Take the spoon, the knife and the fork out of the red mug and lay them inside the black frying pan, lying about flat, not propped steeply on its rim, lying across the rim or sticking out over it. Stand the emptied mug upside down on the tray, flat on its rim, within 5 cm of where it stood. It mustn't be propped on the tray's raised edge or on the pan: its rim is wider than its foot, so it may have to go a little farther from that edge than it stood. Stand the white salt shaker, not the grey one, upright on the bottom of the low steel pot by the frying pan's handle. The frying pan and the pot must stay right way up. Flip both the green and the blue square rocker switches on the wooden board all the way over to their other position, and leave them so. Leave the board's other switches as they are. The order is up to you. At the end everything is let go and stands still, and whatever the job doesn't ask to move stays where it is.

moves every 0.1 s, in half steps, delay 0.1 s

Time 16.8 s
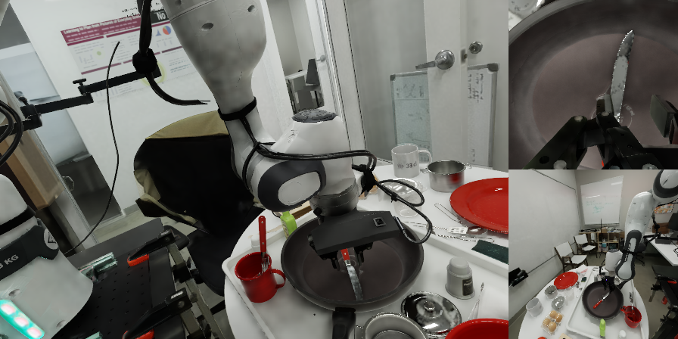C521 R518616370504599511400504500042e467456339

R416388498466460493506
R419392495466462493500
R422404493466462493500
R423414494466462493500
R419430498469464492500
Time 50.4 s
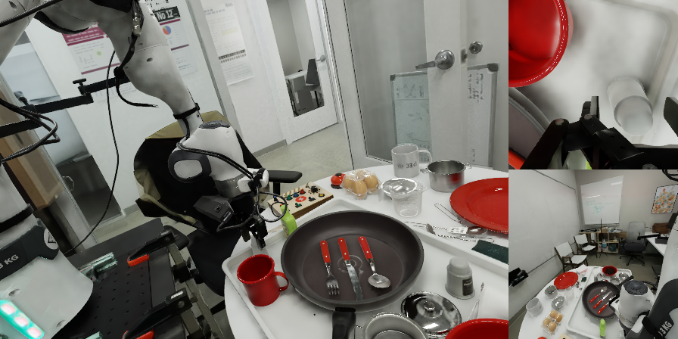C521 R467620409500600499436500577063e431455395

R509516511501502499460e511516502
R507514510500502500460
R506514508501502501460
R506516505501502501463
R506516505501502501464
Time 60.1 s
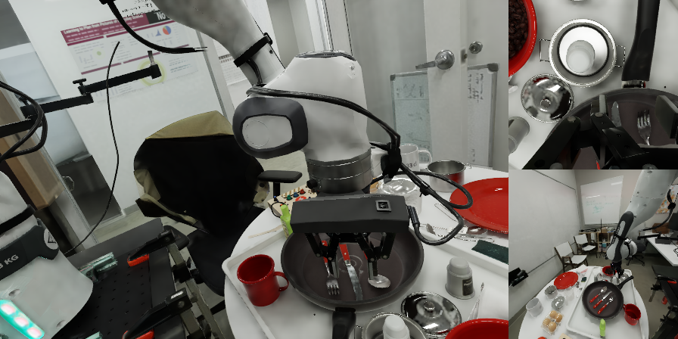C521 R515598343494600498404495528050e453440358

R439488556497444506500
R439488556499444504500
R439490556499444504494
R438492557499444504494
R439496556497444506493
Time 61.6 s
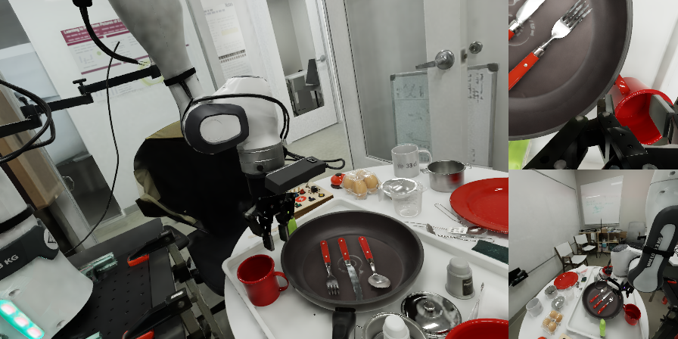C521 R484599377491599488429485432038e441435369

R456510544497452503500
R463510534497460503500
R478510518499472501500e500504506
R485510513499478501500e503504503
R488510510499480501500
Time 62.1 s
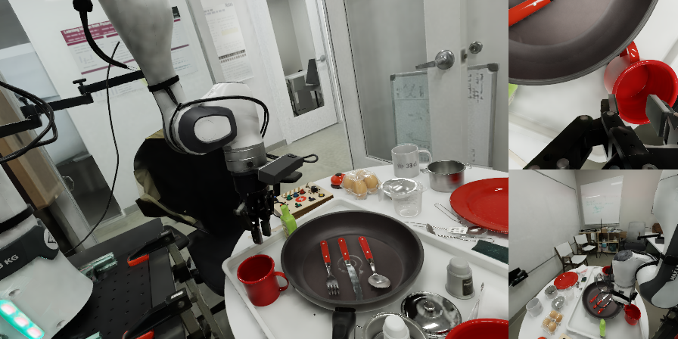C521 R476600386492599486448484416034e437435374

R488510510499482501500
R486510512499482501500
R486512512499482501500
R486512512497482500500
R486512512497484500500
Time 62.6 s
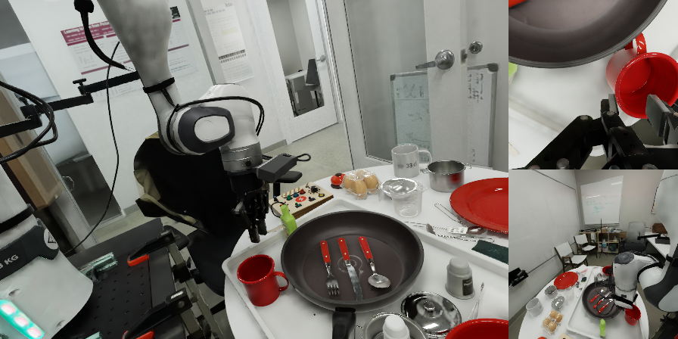C521 R474601388492599485457483411034e437435374

R490512507497486500500
R493512502497490500500
R497512497497494500500
R498512496
R500512494
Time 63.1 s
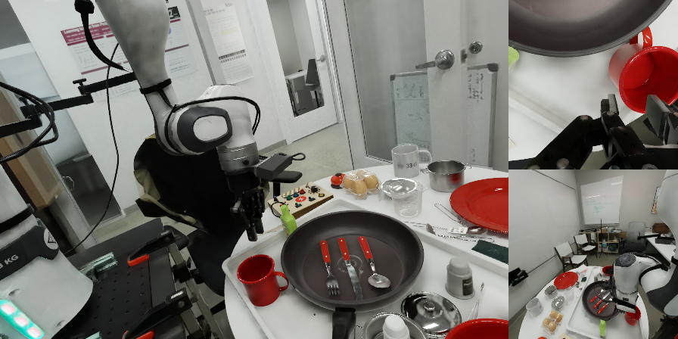C521 R473601390493599485461483409034e436435375

R500512494
R500512494
R503510497
R504506498
R504502501
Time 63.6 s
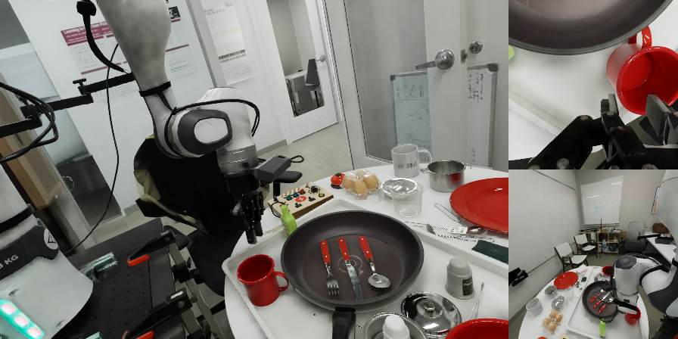C521 R472602389493598483464482408034e436435376

R506500503
R506500503
R506500503
hold
hold
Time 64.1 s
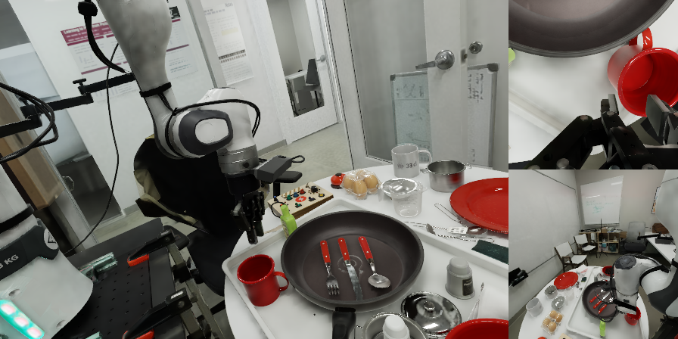C521 R473602389493598484463482409034e436436376

hold
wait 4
R500526497
R498552496
R498578493
R497594494
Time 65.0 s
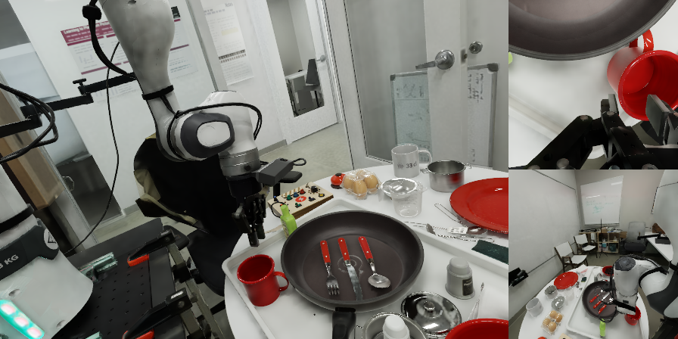C521 R473605389493598483463482409034e438438377

R496592496
R497582497
R500558503
R500538506
R502518510
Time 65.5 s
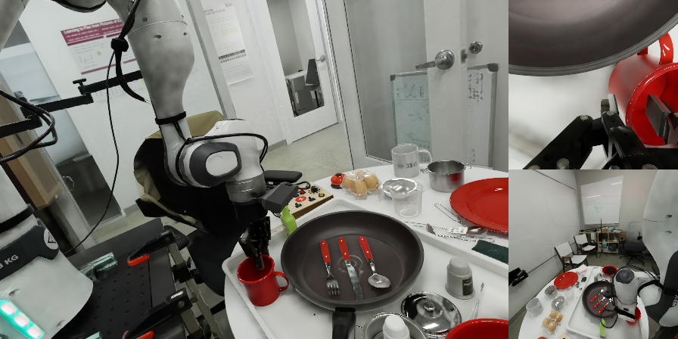C521 R472619386493598482463480409034e444450382

R502506510
R500500511504500498465
R499500510504500498465
R497500509504500498469
R496500507503500500479
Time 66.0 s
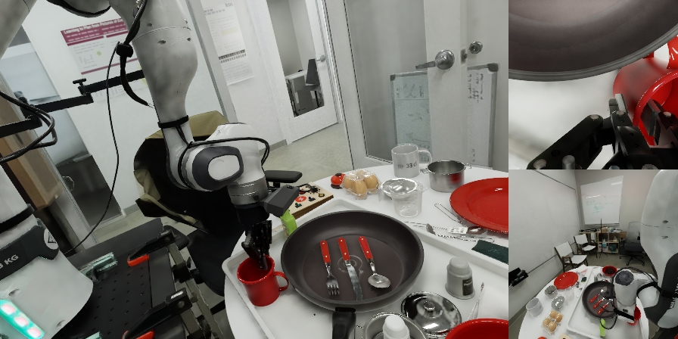C521 R473621387493598482463481409015e445452383

R496500504503500500490
R496500502503500500493
R496500502503500500493
R496500502501500501493
R496500502
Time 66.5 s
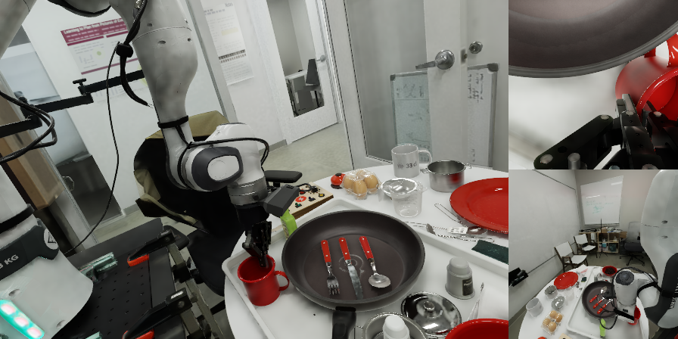C521 R473621387494598483463482409007e445452382

R496500502
R496500502
R496500502
R499494501501514501493
R504490501501530501493
R506488505500542500493
R506484508499548501493
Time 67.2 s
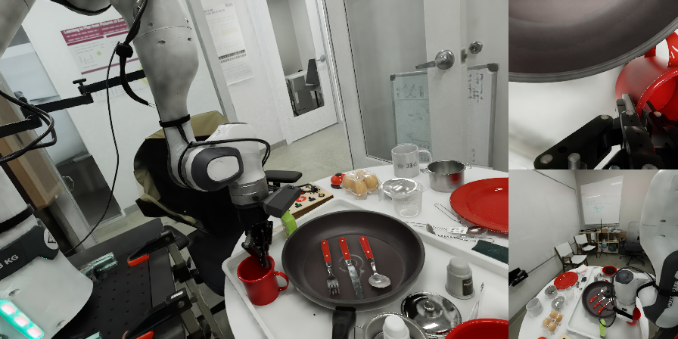C521 R473621387493599485456483412007e446452381

R503484517499552501493
R502482524497554503493
R501482528499554504493
R500482530499554504493
R500484530499554504493
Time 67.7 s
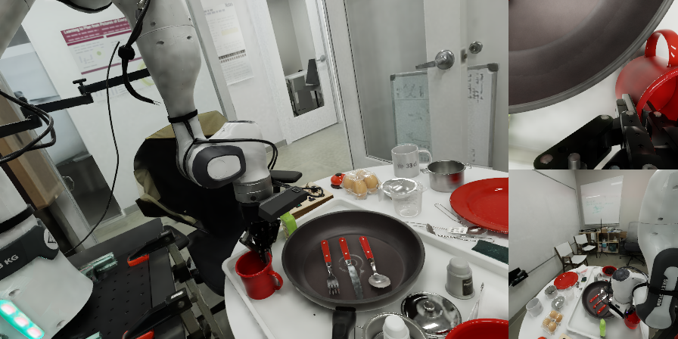C521 R474620391489599488431484430007e447452380

R498484531499554504493
R495488531499554504493
R492490531499554504493
R491496524499544504493
R489502517499534504493
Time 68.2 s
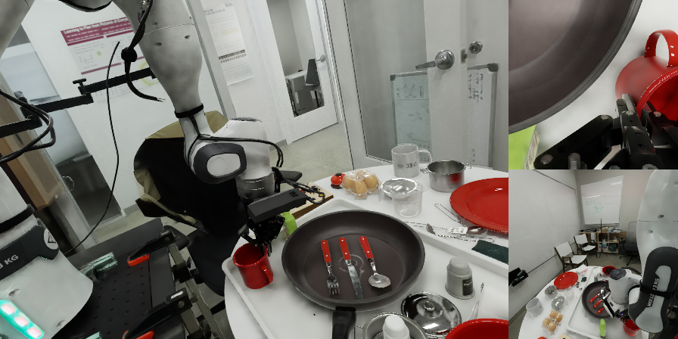C521 R473620396486599493412485455007e447452380

R492504509499524504493
R493506504499518504493
R497504503497512503493
R500502503497508503493
R500502503497506503523e501502499
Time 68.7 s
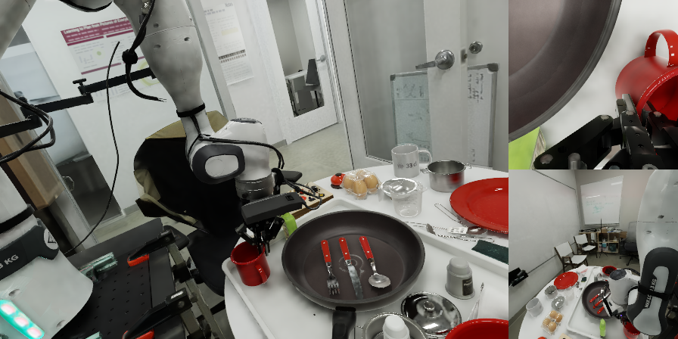C521 R472621398485599495407484466007e448452380

R499502501497504503523e501502499
R499502501497502503522
R499502499497500503512
hold
hold
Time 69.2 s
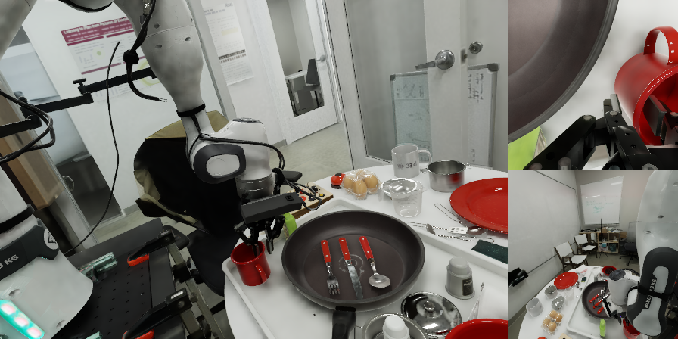C521 R472621399484599495407483468030e448453380

R501500496
R504500496
R503498497
hold
hold
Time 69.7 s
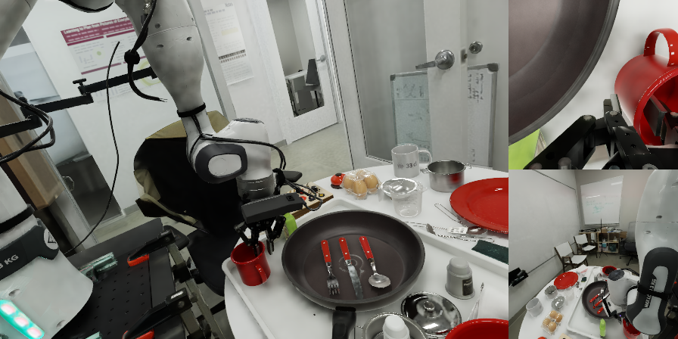C521 R472621398483598494407482468030e448452379

hold
R507454501514500502500
R514408502531498505500
R514402483545496507500
R514408453554496507500
R507432422557496504500
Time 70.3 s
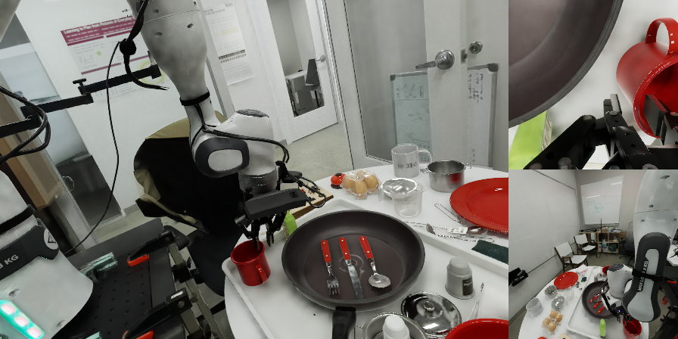C521 R474614400479598507408483465030e453449367

R497458410557494504500
R490476417554494501500
R487488435547494500500
R486496457540494499500
R484498485527494498500
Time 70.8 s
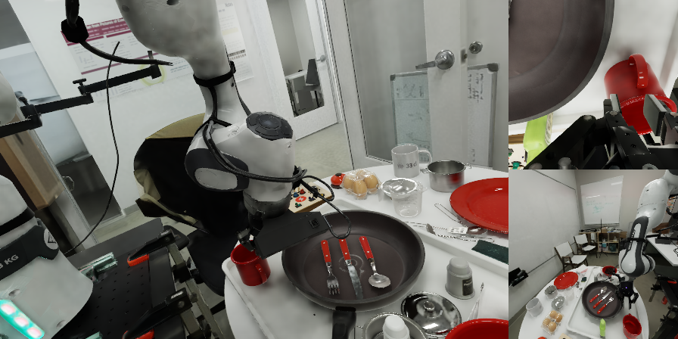C521 R476607383475589538408491461030e463447325

R481498496523492499500
R483494501520492499500
R484492496520492499500
R490494490520494499500
R493494487520494499500
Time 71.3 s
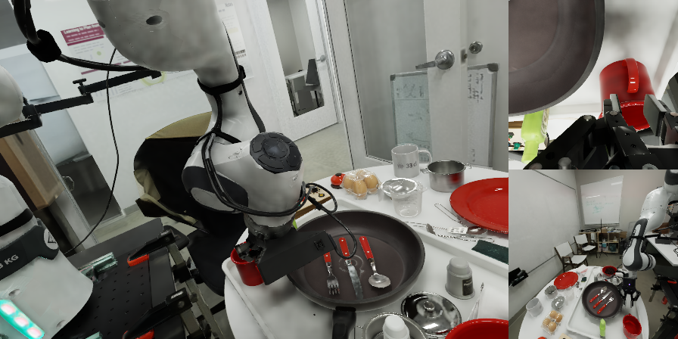C521 R475608379474583549409495459030e463452309

R493496487518494498500
R495496490518494498500
R494496497516494498500
R496496504513496498500
R496496510508496497500
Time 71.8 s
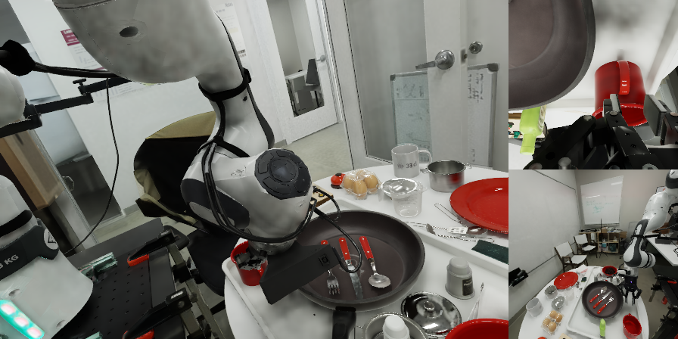C521 R475607375472579555409498458030e461454301

R495496511506496497500
R495496511506494497500
R496496510504496498500
R496498507
R497498503
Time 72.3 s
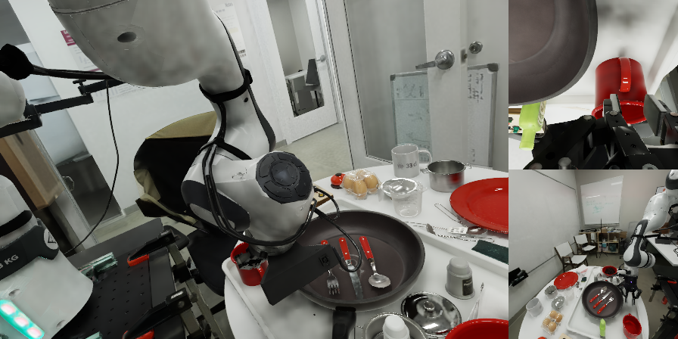C521 R474607376472578556410499457030e461455300

hold
hold
hold
hold
hold
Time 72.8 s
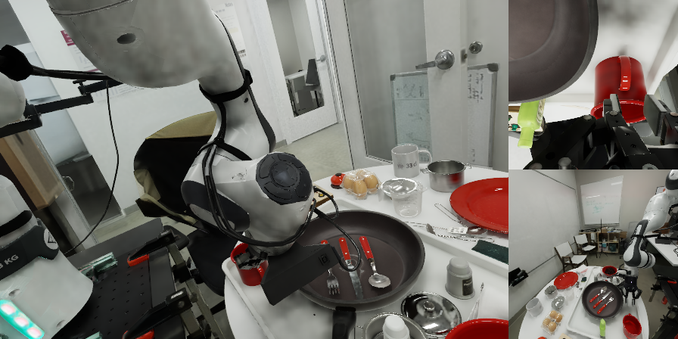C521 R474607376472577557410500456030e461456299

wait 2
R493528513500498500500
R487554523500494500500
R488556522
R489564523
R492566523496496496500
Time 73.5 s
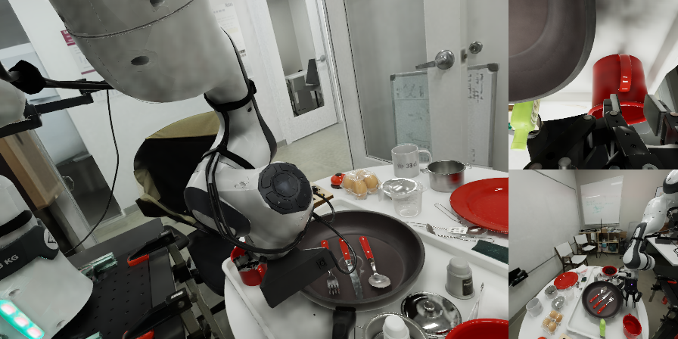C521 R472610379470576558411499455030e463460299

R495560520494498495500
R495554517493498496500
R497542509493498496500
R501534501493498496500
R504526496493498496500
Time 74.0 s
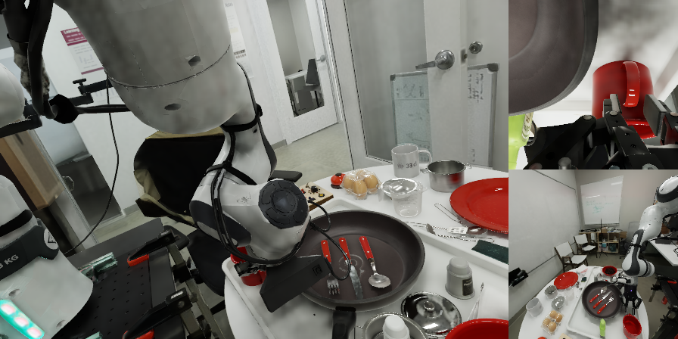C521 R470617384470575559411499455030e466467301

R505520491493498496500
R504518490493498496500
R504518490493498496500
R503518491493496496470
R501514493494496497470
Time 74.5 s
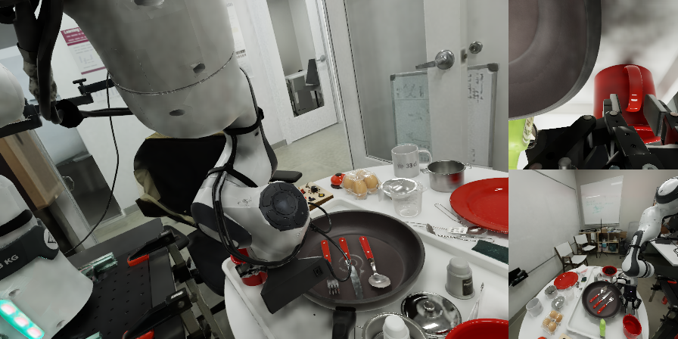C521 R470618384470576558411500455028e467469301

R500510497497498497473
R501506499497498497484
R500504497499500499487
R501504496499500499487
R501504496499500499487
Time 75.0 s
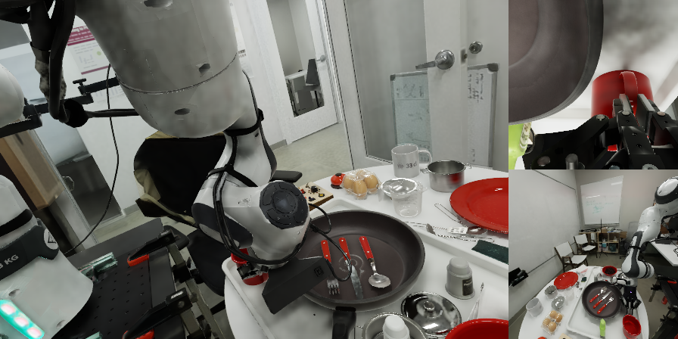C521 R470619383470577557411500454012e468469303

R501504496
R501504496
R501504496
R500504497
R501476499489500503490
R504448501478496506490
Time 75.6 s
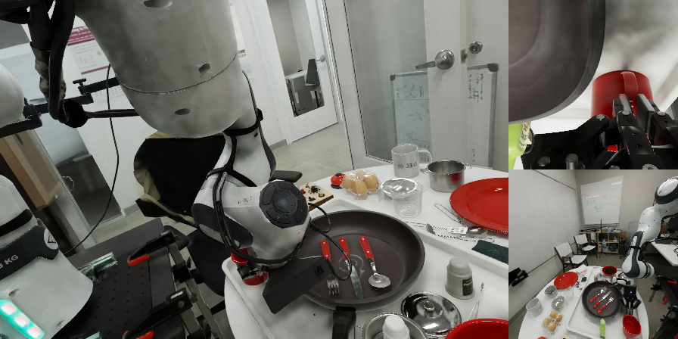C521 R470619383470577556412500453012e468468305

R507438504462492508490
R509428508452486510490
R506426511445482512490
R506426514444480510490
R506430514444482510490
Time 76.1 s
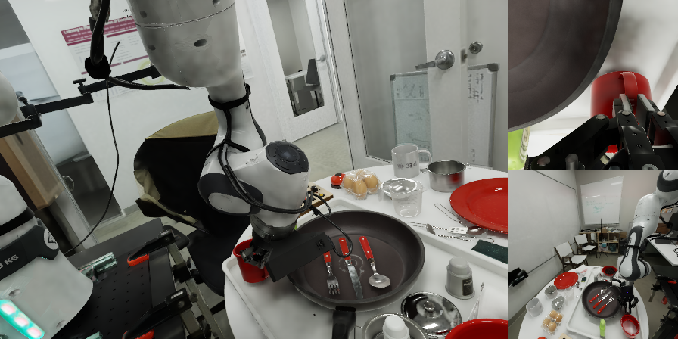C521 R472616385465587536415487450012e467456326

R506434514447484510490
R503444511448484506490
R500452511448484503490
R498460511449484502490
R495462514449486499490
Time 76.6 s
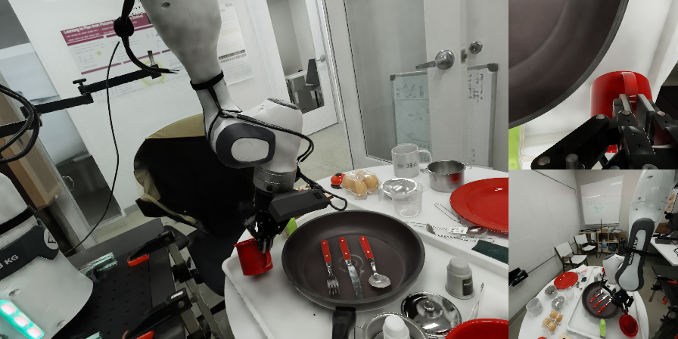C521 R475609389464593500422469446012e457445357

R495464514448486497490
R495464514449486496490
R492470514450486492490
R489476514451486485490
R485484513451488482490
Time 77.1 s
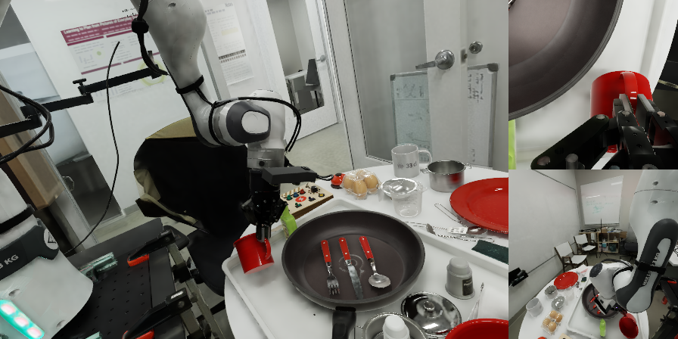C521 R476606393473591467426459447012e446445376

R483488512451488479490
R483492512451490476490
R483494509454492473490
R482496508457496467490e444542565
R482498505458498466490
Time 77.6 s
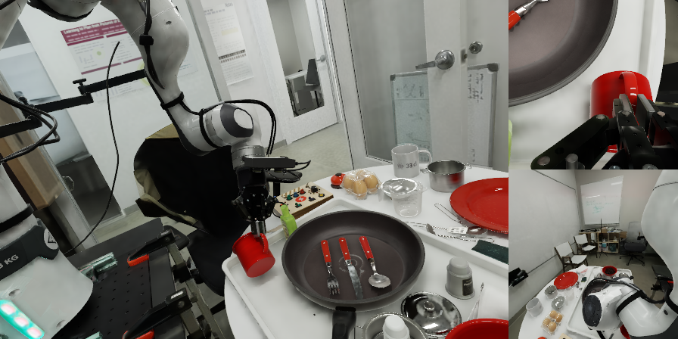C521 R473605397493582443425458449012e434450390

R486496500469502474490
R491498497475504480490
R496498493480506484490
R495498490480506484490
R493502490480506484490
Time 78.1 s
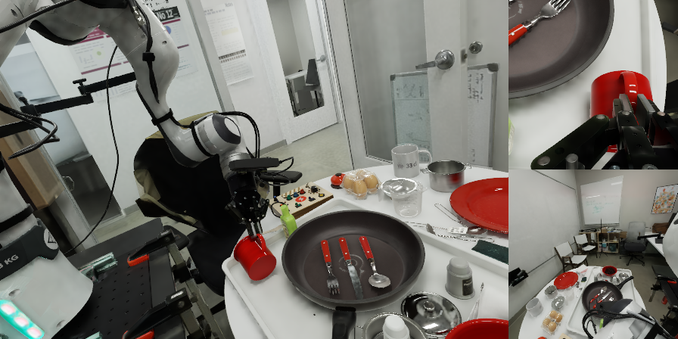C521 R471607399508573432420464452012e425456399

R488506492480506484490
R486506492481506488490
R487504490486506492490
R491504489490508496490
R494502486493508499490
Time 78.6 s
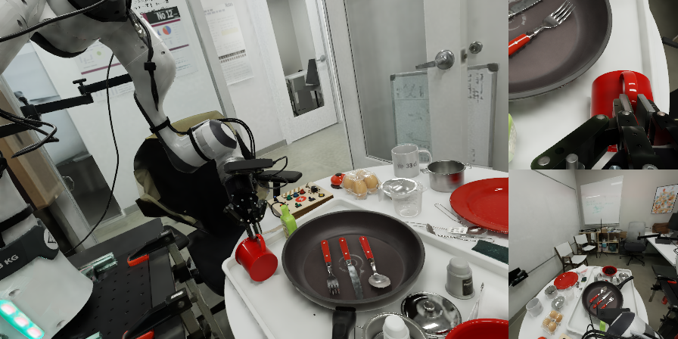C521 R471608400515566427418467454012e421460402

R494502486494508500490
R492502485494508500490
R490500488496508502490
R490500493496506502490
R491500497
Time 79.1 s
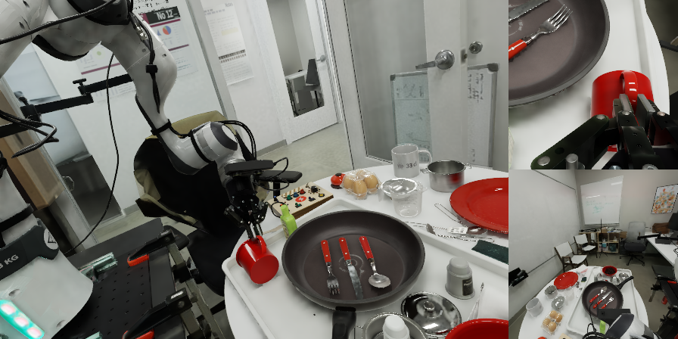C521 R471608398515564425417467456012e421462403

R490500499
R490500502
R490500502
R492498503
R494498503
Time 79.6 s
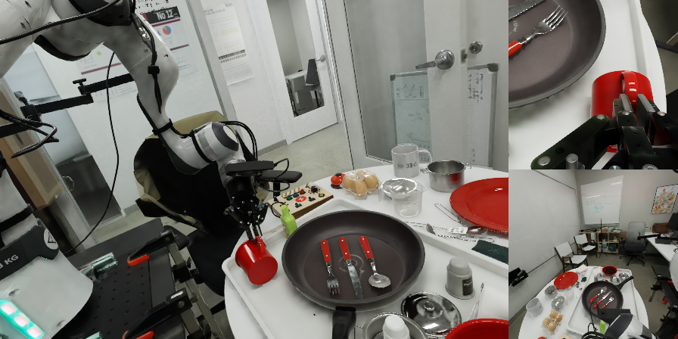C521 R470608398513564424416466457012e422462403

R496498502
hold
hold
hold
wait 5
R499498501503500500514
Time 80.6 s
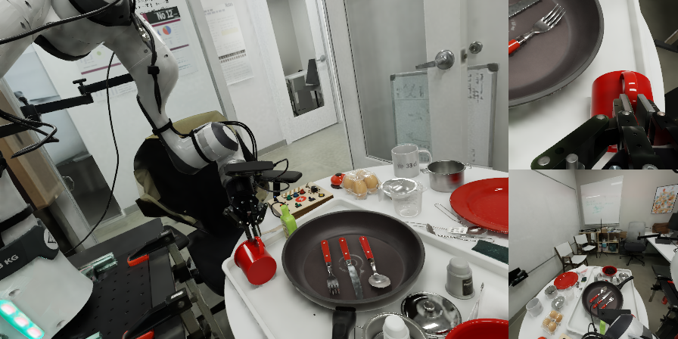C521 R470608398512564424416466458012e422462403

R499498501503500500511
R501498501503500500510
R503498500
R504496498
R504496496
